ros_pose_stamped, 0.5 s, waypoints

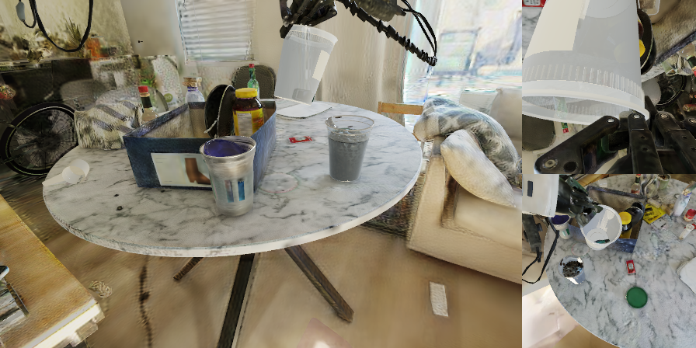R 623 -314 287, 16 75 -65, -85 44 29, 7. Camera 101 -656 286, 68 57 -46, 61 -79 -6
pose: {position: {x: 0.6234, y: -0.3143, z: 0.2871}, orientation: {x: -0.421, y: 0.804, z: 0.323, w: 0.270}}
gripper: {position: 0.0068}

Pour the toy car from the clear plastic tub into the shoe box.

pose: {position: {x: 0.5795, y: -0.2768, z: 0.2983}, orientation: {x: -0.252, y: 0.864, z: 0.413, w: 0.139}}
gripper: {position: 0.0000}
